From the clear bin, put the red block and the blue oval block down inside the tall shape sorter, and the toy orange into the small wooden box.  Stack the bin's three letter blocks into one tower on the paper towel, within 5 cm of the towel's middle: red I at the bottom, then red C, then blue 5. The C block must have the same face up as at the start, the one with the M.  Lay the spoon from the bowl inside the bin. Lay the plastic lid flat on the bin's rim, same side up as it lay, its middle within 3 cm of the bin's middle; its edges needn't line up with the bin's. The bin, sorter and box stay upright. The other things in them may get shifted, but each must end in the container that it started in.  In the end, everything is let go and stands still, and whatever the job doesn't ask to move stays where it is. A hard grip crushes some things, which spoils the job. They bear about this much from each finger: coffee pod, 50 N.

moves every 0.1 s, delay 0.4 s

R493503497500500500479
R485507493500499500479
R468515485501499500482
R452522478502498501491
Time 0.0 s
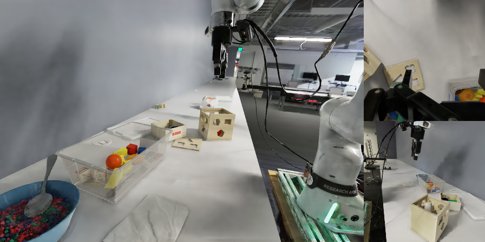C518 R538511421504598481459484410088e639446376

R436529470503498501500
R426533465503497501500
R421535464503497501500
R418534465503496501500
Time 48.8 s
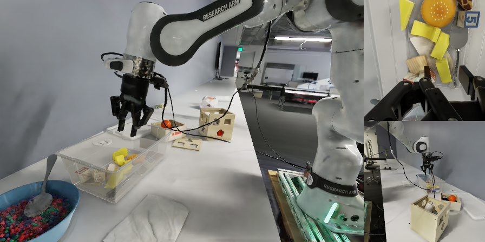C518 R460554374482598498592516465043e588458376

R475538493500503503500
R483528500500503503500
R488515502500503503500
R491505502501503503500
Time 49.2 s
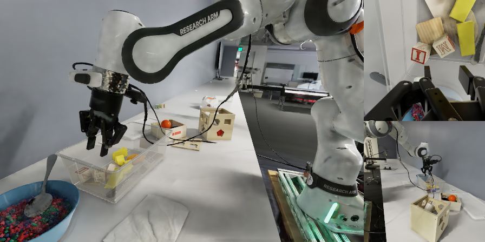C518 R446564358479598494592518466043e575467373

R492500502501503503500
R493499502501503503500
R494500502501503502500
R495501502501503502500
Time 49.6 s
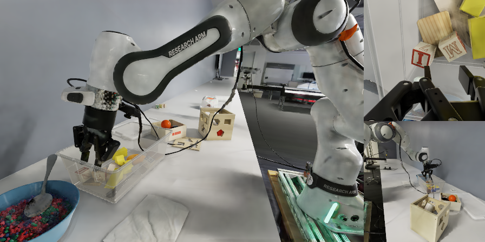C518 R443572357478597494592518466043e570472372

R495502503
R496502502
R498502501
hold
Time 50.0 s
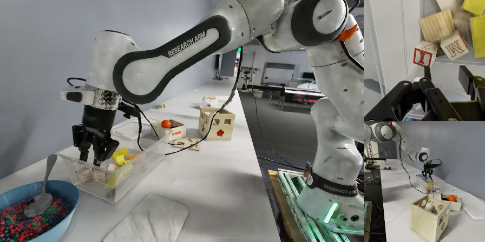C518 R442572357478597494592519465043e570472372

hold
hold
hold
hold
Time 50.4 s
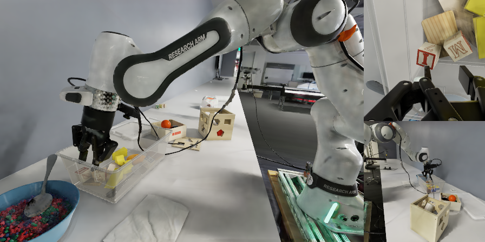C518 R441572357476597495591520463043e569472372

hold
hold
hold
R499510499501499501510
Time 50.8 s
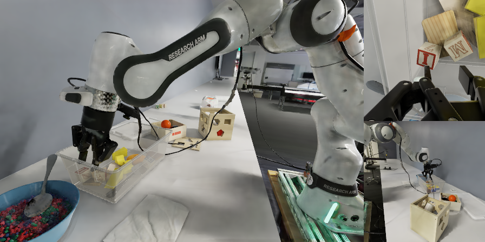C518 R441572357476597495591521463043e569473373

R498519498501499503510
R498523497501499503507
R500524497
R502519498
R503513498
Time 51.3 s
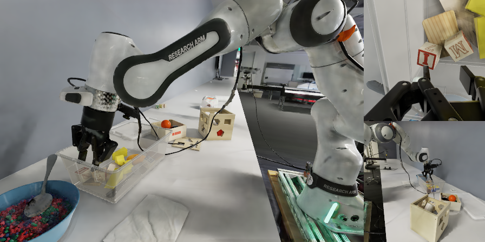C518 R440573357475597495591521463049e569473373

R504507499
R504503499
R505501499
R505501499
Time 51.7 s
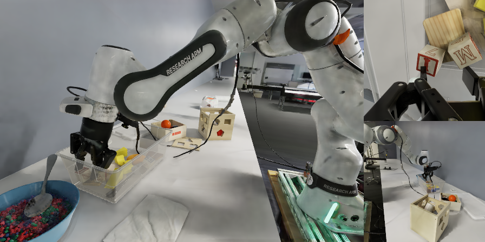C518 R439579357474596495591523464052e567475373

R505501499
R505501499
R505501499
R505500500
R505500500
R505500501
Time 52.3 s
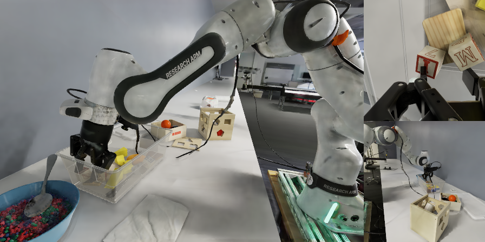C518 R439580356473596495591523464052e566476372

R505500502
R504499502
R502499502
hold
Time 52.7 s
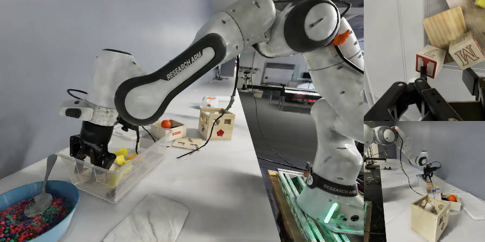C518 R439581356473596495590524464052e567476372

hold
hold
R499500500
R500501499
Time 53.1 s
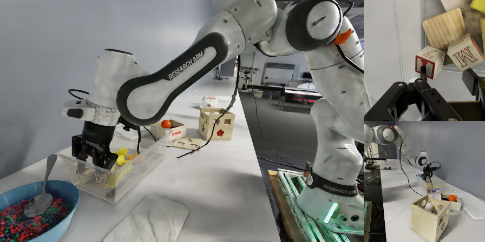C518 R440581356473596496590524464052e567475372

R502501499
R505502498
R507502497
R510503496
R511503496
R512503496
R512503496
R512503495
R513503495
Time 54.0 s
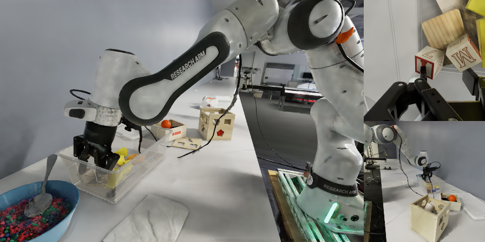C518 R442581356474596496590523464052e568474372

R513504495
R513504495
R513505496
R513506496
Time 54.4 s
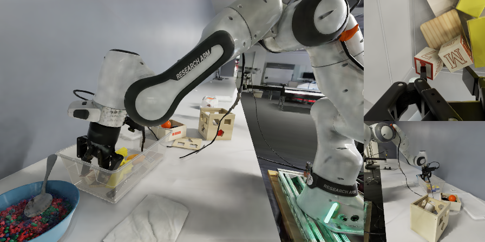C518 R445581355473596496590523464052e570472372

R514506496
R514507495
R514507496
R513508495
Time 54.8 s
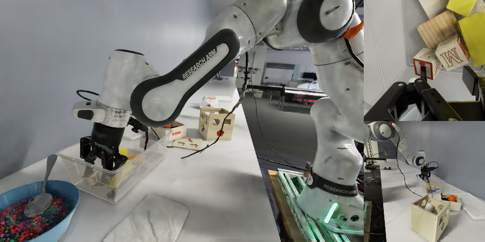C518 R447580354473596496590524464052e572470371

R510503496
R507498496
R501490498
R496483500
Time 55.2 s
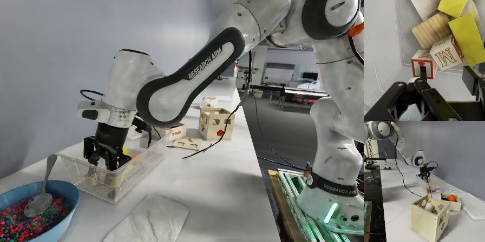C518 R450580354473596496590524464052e573468371

R490483503
R486485504
R483490505
R482494505
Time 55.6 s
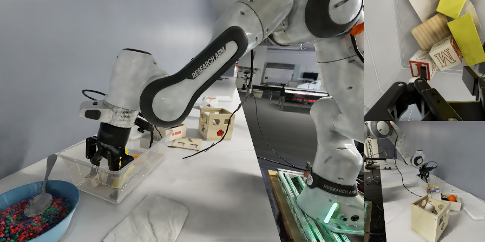C518 R451579353473596496590524464052e575467371

R483499504
R482502503
R481504503
R479505503
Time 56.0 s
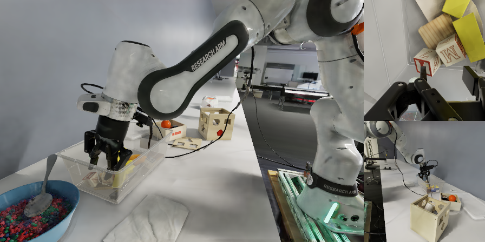C518 R450575354473596496590524464052e575467371

R479504503
R481504502
R484504501
R486504500
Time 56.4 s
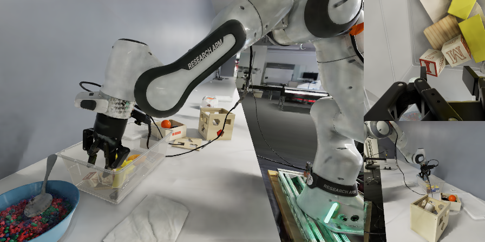C518 R448575355473596497590524463052e574468372

R488504500
R500500500500500500500
R500500500
hold
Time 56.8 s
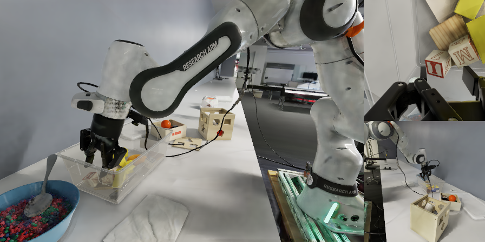C518 R446576356473596497590524462052e573469372

hold
R498498500
R498498500
R498498500
